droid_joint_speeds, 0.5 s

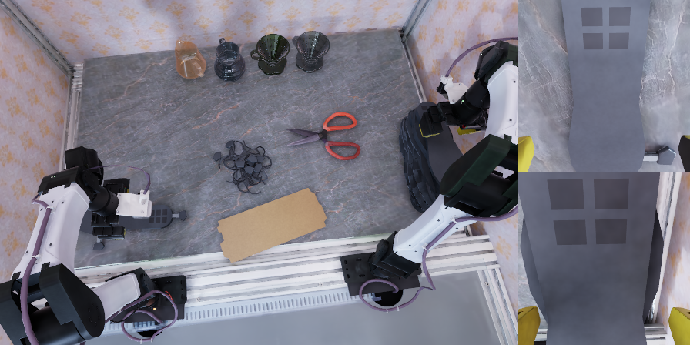R joints -32 111 103 -85 2 -29, 297 -493 159, -7 1 -100, -5 -100 0, 80. L joints 15 78 49 -61 0 107, 206 349 81, 0 0 -100, -100 8 0, 92. Camera -4 3 878, 33 -2 -94, -11 -99 -2

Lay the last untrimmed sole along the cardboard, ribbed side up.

[0.00, -0.07, 0.03, -0.01, 0.00, -0.01, 0.13, 0.00, 0.00, 0.00, 0.00, 0.00, 0.00, 0.00]
